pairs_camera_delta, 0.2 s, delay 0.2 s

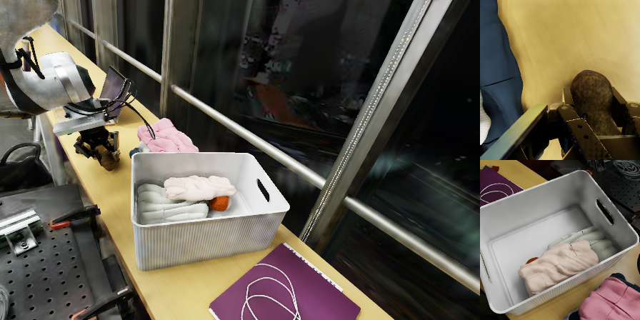R -461 2 836, 17 86 49, -95 28 -16, 39. Camera 548, 21 -84 -49

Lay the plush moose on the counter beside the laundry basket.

position x=+1 y=-3 z=-3 rotation rx=+0.0 ry=+0.0 rz=+0.0 grip=+33
